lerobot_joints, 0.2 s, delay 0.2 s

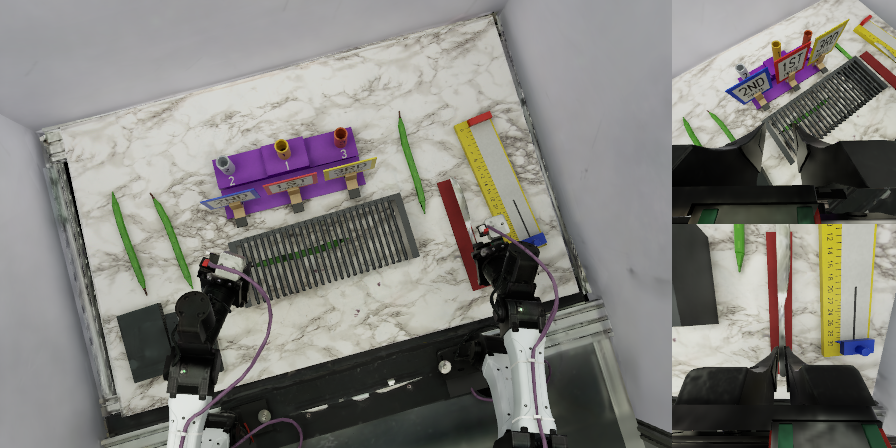R joints -20 51 27 -28 -13 -18, 220 -352 68, 63 1 -77, 3 -100 1, 11. L joints -20 68 56 -16 13 6, 336 152 226, 74 -49 -47, -55 -83 0, 40. Camera 236 -21 1342, 11 -3 -99, -27 -96 0
{"right_j1.pos": -20.4, "right_j2.pos": 50.9, "right_j3.pos": 26.8, "right_j4.pos": -28.2, "right_j5.pos": -12.9, "right_j6.pos": -18.1, "right_grip.pos": 12, "left_j1.pos": -19.9, "left_j2.pos": 68.0, "left_j3.pos": 56.1, "left_j4.pos": -16.2, "left_j5.pos": 12.8, "left_j6.pos": 5.8, "left_grip.pos": 45}

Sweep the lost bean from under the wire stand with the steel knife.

{"right_j1.pos": -19.9, "right_j2.pos": 49.5, "right_j3.pos": 28.4, "right_j4.pos": -31.9, "right_j5.pos": -12.4, "right_j6.pos": -17.9, "right_grip.pos": 0, "left_j1.pos": -19.9, "left_j2.pos": 68.0, "left_j3.pos": 56.1, "left_j4.pos": -16.2, "left_j5.pos": 12.8, "left_j6.pos": 5.8, "left_grip.pos": 47}
